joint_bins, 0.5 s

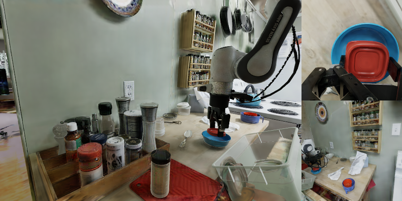R joints 18 -6 13 -164 4 159 -24, 309 177 56, -1 1 -100, -77 64 1, 69. Camera 54 784 307, 73 -65 -19, -66 -75 1

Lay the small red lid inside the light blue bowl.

126 139 127 129 119 139 134 99
